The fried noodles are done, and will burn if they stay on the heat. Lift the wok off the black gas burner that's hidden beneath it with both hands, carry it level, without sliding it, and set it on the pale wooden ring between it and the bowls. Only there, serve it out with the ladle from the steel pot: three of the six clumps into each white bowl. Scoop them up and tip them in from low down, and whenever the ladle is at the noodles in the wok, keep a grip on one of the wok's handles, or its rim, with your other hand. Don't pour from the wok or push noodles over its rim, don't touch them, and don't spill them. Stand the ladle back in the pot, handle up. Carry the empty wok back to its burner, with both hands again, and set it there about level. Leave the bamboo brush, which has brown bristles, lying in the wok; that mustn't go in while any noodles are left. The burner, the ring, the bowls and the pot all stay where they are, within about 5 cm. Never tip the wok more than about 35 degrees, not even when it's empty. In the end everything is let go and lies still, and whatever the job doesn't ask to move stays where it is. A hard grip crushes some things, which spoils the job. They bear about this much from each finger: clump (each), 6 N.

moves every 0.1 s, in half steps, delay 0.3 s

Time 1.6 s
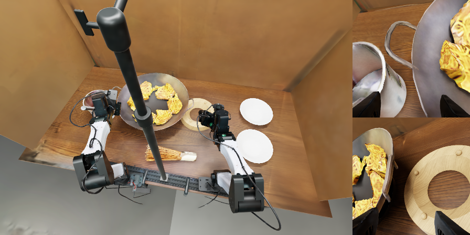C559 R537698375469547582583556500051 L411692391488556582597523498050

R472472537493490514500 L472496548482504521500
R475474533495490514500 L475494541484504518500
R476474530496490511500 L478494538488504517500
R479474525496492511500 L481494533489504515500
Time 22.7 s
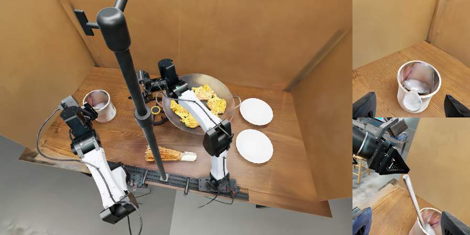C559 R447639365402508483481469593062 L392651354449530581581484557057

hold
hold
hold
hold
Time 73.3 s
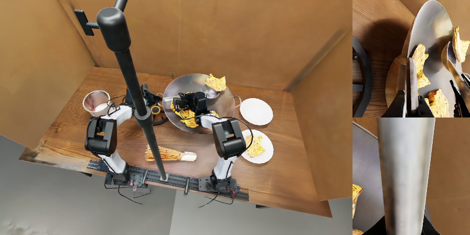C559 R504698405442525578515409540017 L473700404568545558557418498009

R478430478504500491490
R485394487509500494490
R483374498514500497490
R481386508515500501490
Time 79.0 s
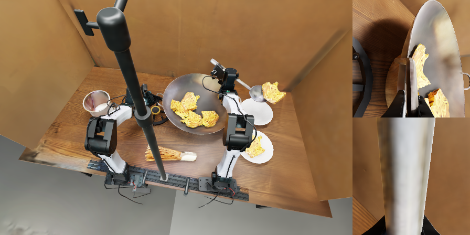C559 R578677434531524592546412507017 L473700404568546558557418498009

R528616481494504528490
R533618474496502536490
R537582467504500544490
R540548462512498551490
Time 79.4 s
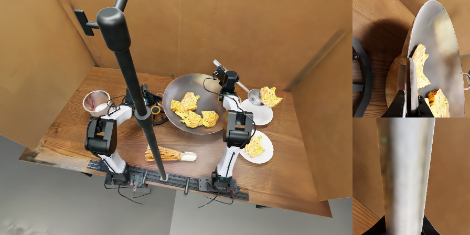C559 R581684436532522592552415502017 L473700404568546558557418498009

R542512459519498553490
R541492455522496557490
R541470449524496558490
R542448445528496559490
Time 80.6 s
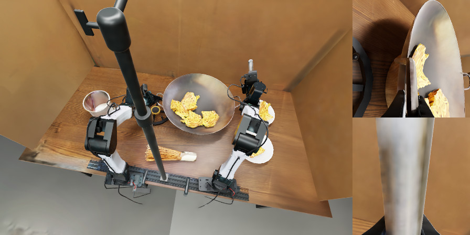C559 R610676421526506597590463478017 L473700404568546558557418498009

R479422482516490539490
R475392489514490532490
R468358487512490518490
R459334481516488507490
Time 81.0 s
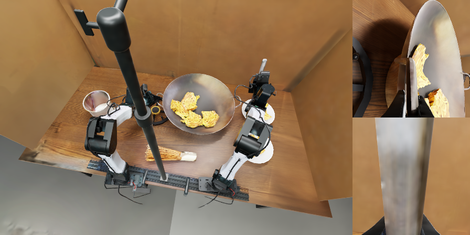C559 R615670417524502597596483476017 L473700404568546558557418498009

R434354474512482499490
R412386474506478492490
R404424476500474492490
R400446478497474488490
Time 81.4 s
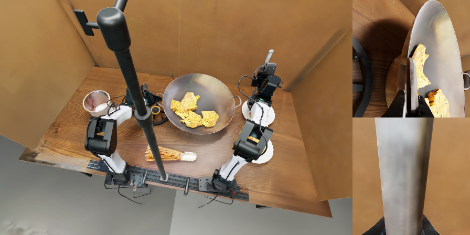C559 R613655417523503597597489477017 L473700404568546558557418498009

R402450476497472486490
R397446471498472482490
R420446474501478487490
R426444472504480489490
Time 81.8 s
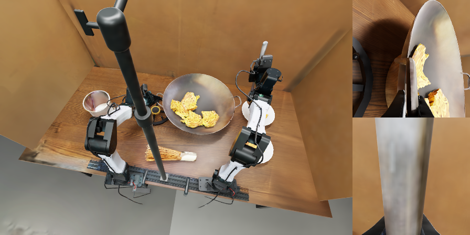C559 R601645415514505599597481487017 L473700404568546558557418498009

R430452475502480491490
R430462475500480492490
R435462478501482494490
R445464478503484495490
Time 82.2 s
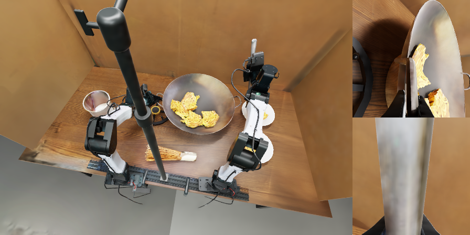C559 R590641413506508599596471497017 L473700404568546558557418498009

R456464478503486497490
R460468479504488499490
R462470480502488501490
R460472481502488501490
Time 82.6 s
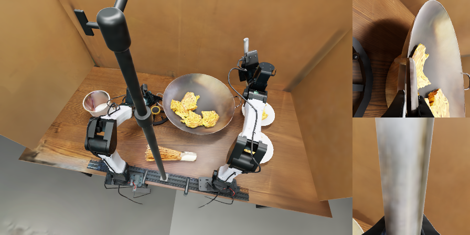C559 R583639412500511599594465504017 L473700404568546558557418498009

R462470478502490501490
R462470478502490501490
R466470479505490503490
R473470482505492505490
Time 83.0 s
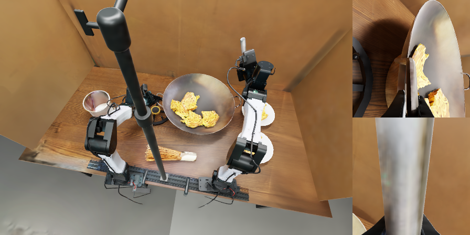C559 R580638411498513599592462507017 L473700404568546558557418498009

R479476482504494507490
R479478482504494507490
R480480484504494507490
R480480484504494507490
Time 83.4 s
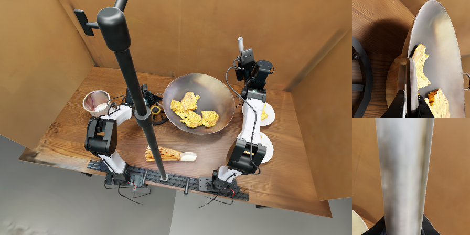C559 R578637411496513599591460509017 L473700404568546558557418498009

R482484486504494507490
R488492491502496508490
R495504497499498506490
R499512502497498505490
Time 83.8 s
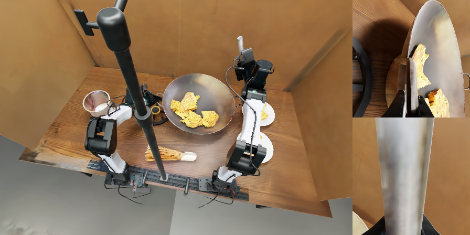C559 R577634409495511599591460509017 L473700404568546558557418498009

R501514504
R503514503
R503514503
R505514503
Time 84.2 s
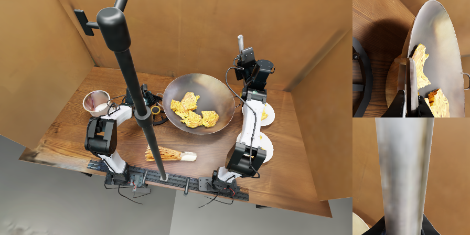C559 R575632408493509599592462510017 L473700404568546558557418498009

R505514503
R505514503
R505514503
R503514503
R503512503
R503508503
R503506503
R503504503
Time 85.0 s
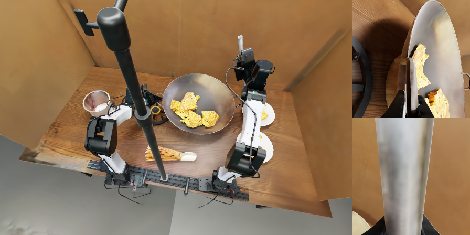C559 R575633408492510599592463511017 L473700404568546558557418498009

R502504501
R502504501
R502504501
R502504501
R502504501
R500504502
R500504502
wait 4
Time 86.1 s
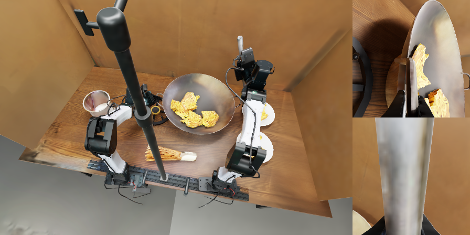C559 R575633408492510599592463511017 L473700404568546558557418498009

R498498499503504503490
R493494496506508507490
R489486488512518516490
R479470480518526523490
R474454469525534529490
R478438460530540532490
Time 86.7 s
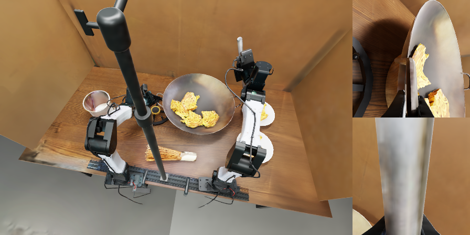C559 R575636409493510599593465510017 L473700404568546558557418498009

R485436454531544534490
R493444454529546536490
R495464454530548538490
R496480450530548538490
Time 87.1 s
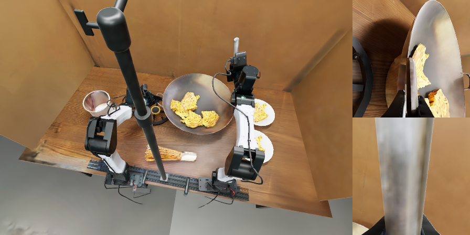C559 R568635408504502600597475496017 L473700404568546558557418498009

R494506442530548540490
R495522433530550540490
R496534429530550540490
R497540427528550541490
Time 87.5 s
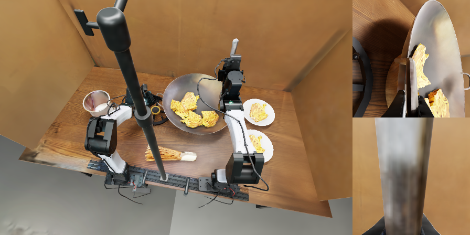C559 R562633404523491597597491477017 L473700404568546558557418498009

R499544428528548541490
R498550431526548541490
R500562449520540534490
R500582467510534526490
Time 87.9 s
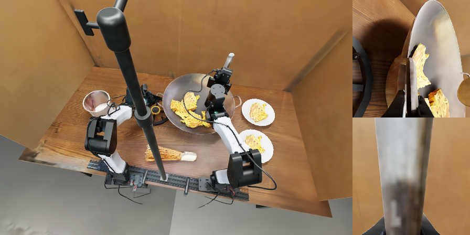C559 R556641396542483589591511459017 L473700404568546558557418498009

R501588487502524518490
R498582499499514513490
R494570508502508508490
R490564511504502507490
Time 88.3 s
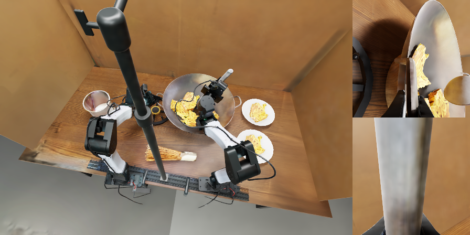C559 R554650389560480578579529446017 L473700404568546558557418498009

R483554516501500504490
R479546517496500501490
R470522530490498494490
R460502540483498488490
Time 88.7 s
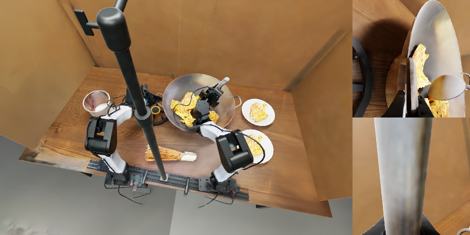C559 R554662391564482574575531442017 L473700404568546558557418498009

R449496561473500480490
R440498570465500473490
R457500551473502480490
R458506549472502478490
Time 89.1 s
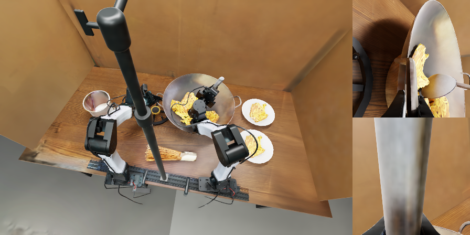C559 R550666396563484576577525441017 L473700404568546558557418498009

R454512556467504475490
R460510548472504478490
R460518547472504476490
R458524549467504473490
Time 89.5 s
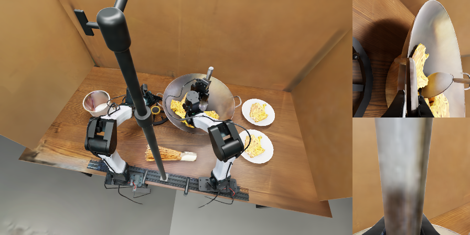C559 R543666406561489579580506440017 L473700404568546558557418498009

R457530545462502468490
R460534532459500467490
R471538515457498467490
R477540506454496464490
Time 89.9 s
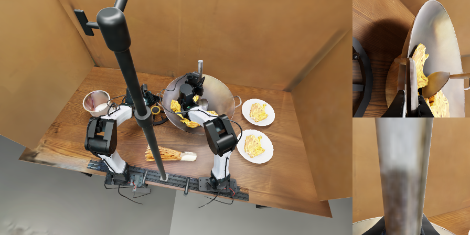C559 R535668414559494581580486441017 L473700404568546558557418498009

R482542500455494465490
R485542499455494467490
R491548496453496466490
R497552495452500462490
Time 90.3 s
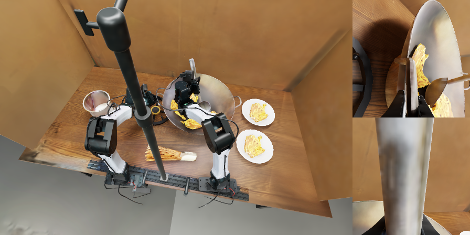C559 R530673418554503584579464450017 L473700404568545558557418498009

R496558499456504461490
R493556504461504464490
R497552505470506468490
R502544501475508471490
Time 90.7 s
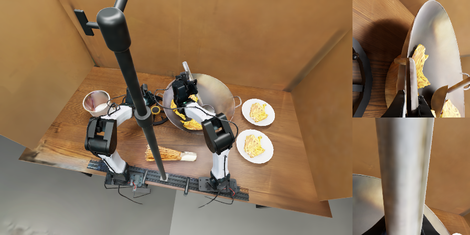C559 R526681419549516586575442468017 L473700404568545558557418498009

R506540501478510474490
R510536500480510476490
R510526500485510479490
R512520499487512480490
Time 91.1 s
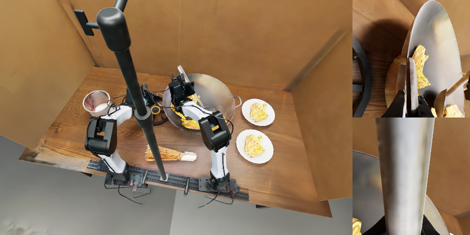C559 R523688420548523585568430481017 L473700404568545558557418498009

R514514497490512484490
R514514497492512483490
R514514497492512483490
R512516497490512482490
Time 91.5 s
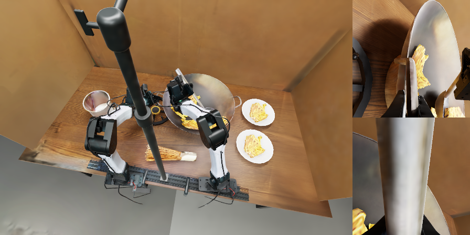C559 R522693421548527583564424487017 L473700404568545558557418498009

R514512497492512483490
R516504496496512484490
R518500496499512486490
R517500494499512488490
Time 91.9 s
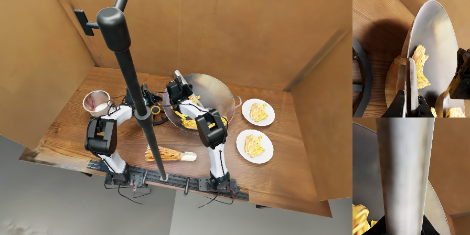C559 R521696421549529582562422491017 L473700404568545558557418498009

R517498494499512488490
R517498494499512488490
R515498494500510490490
R513496495500508492490
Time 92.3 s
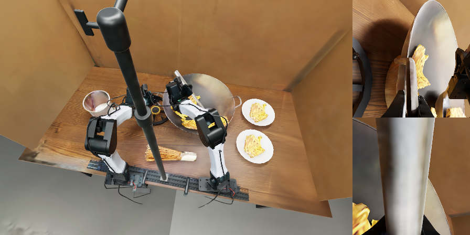C559 R521696421549529582561421492017 L473700404568545558557418498009

R509496496499506494490
R505496497
R502496500
R499494502
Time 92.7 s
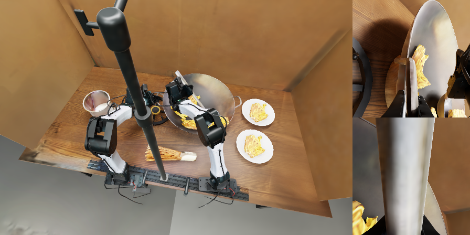C559 R523696421553527580557419490017 L473700404568545558557418498009

R497494503
R497494503
R497496503
R497496503
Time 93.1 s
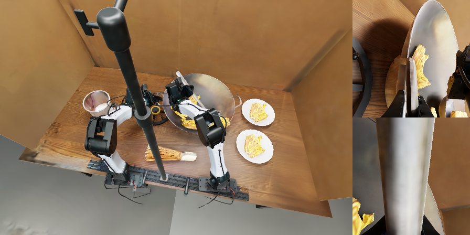C559 R524697420555527579555417490017 L473700404568545558557418498009

R497496503
R497496503
R497496503
R497498503
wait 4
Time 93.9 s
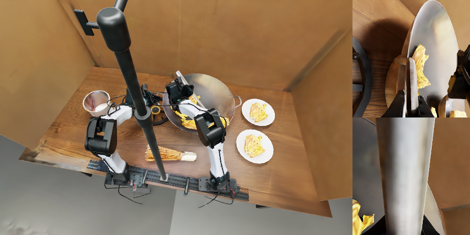C559 R524696421555527579556418488017 L473700404568545558557418498009

R495502505
R492502508
R486504518495500497490
R481504523495500495490
R482500521
R485498516497500497490
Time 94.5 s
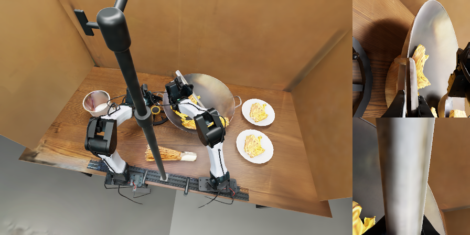C559 R523696422555527579556418489017 L473700404568545558557418498009

R486498511
R484498512497500497490
R484498512
R485500508
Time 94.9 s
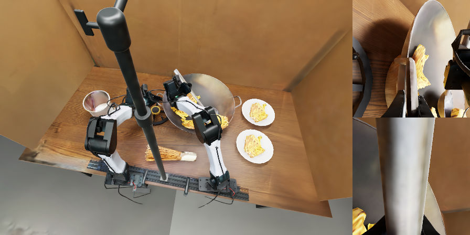C559 R521697426556529578555417492017 L473700404568545558557418498009

R485500508499500496490
R485500506
R486500503
R491498498
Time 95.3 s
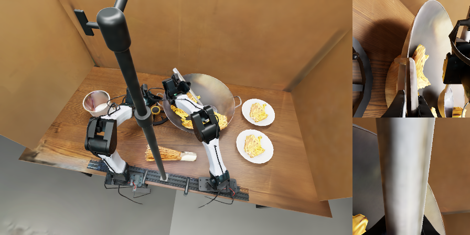C559 R519697428556530578554416493017 L473700404568545558557418498009

R495498497
R495496495
R495496495
R495496495
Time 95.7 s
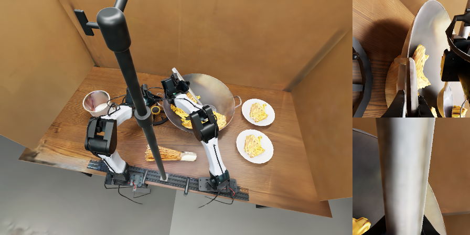C559 R518698429556530578554416494017 L473700404568545558557418498009

R497496497
R499496496
R501496498
hold
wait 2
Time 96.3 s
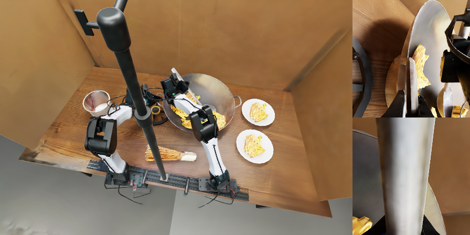C559 R517698429556530578554416494017 L473700404568546558557418498009

hold
hold
R501504496
R502506491
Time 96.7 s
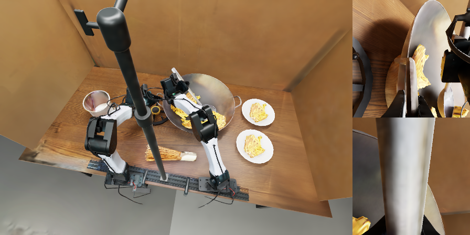C559 R517697429556529577553416493017 L473700404568546558557418498009

R508512480
R512516472
R513516470
R516500472498500500490
R516482474
R518478471
R518478471505500505490
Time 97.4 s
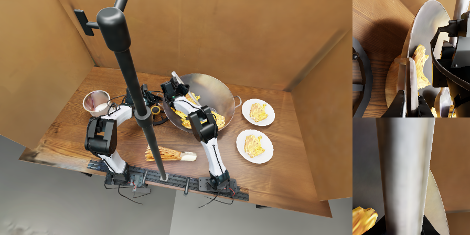C559 R518703427557530577551414496017 L473700404568546558557418498009

R514480474505500503490
R515482476
R516484474
R515482476
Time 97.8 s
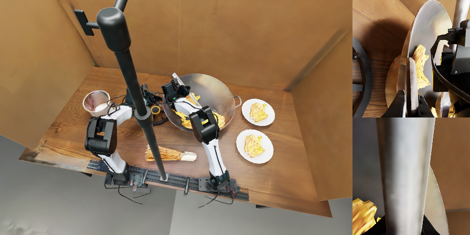C559 R519703424557530577551414496017 L473700404568546558557418498009

R512480481
R511480485503500505490
R509480486505500505490
R509480486505500505490
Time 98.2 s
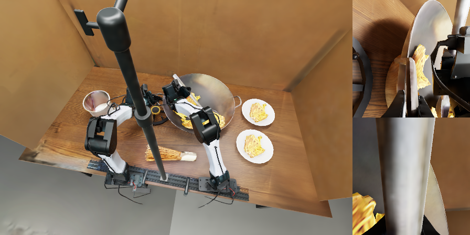C559 R520704423557530577550413497017 L473700404568546558557418498009

R509480486503500505490
R507482488
R505488495
R501498498
R500504500
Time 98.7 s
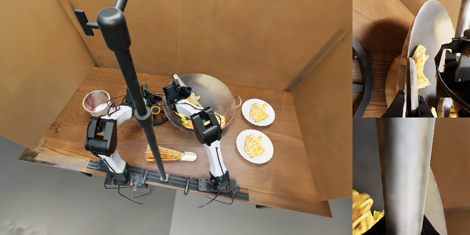C559 R521702421557529577551414496017 L473700404568546558557418498009

R500506500
R500504500
R500504500
hold
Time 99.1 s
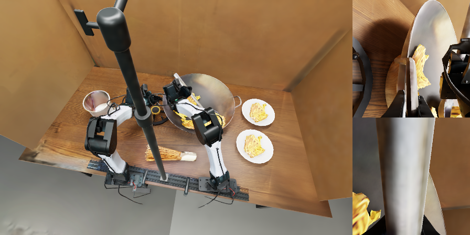C559 R521700421557529577552415494017 L473700404568546558557418498009

hold
hold
R503500497500500498490
R505500495497500497490
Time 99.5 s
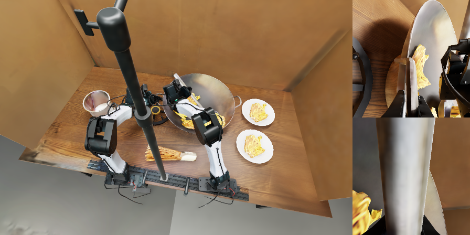C559 R521701421556530577552415495017 L473700404568546558557418498009

R507498494490500492490
R506498492485500489490
R501476504485500487490
R492450518489500490490
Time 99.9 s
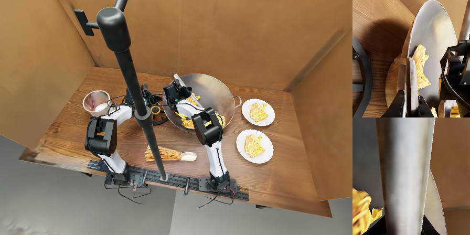C559 R521702420556531577551414497017 L473700404568546558557418498009

R485408532
R482394535503502497490
R483396533501502496490
R483404533
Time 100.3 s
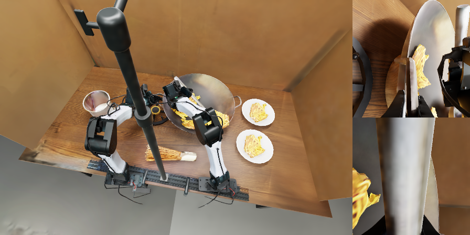C559 R522699418558536573545411508017 L473700404568546558557418498009

R485440530
R486470528
R491500523499502494490
R492514518499502494490
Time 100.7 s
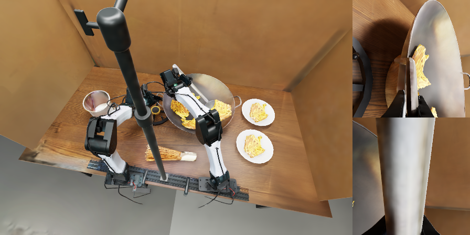C559 R520679421558536573546411507017 L473700404568546558557418498009

R493520516498502492490
R495518515499502494490
R495518515499502494490
R495518515499502494490
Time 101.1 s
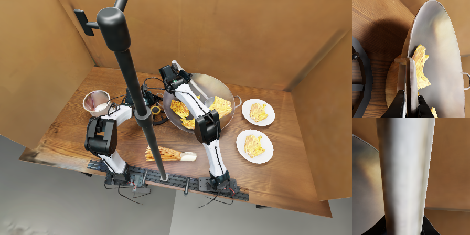C559 R520675422558536573546411507017 L473700404568546558557418498009

R496516511496502493490
R499506506
R500496502
R502490500
R501494498
